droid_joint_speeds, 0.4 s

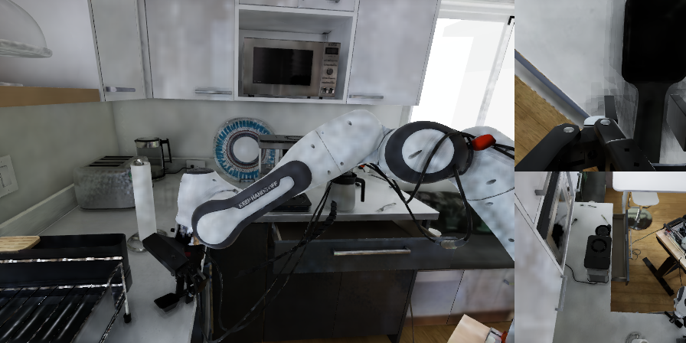R joints 18 44 22 -85 -12 133 117, 600 444 199, 3 16 -99, 97 22 7, 40. Camera 62 627 716, 76 -58 -30, -60 -80 3

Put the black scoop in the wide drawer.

[-0.01, 0.00, 0.01, -0.01, -0.01, 0.00, 0.01, 0.54]
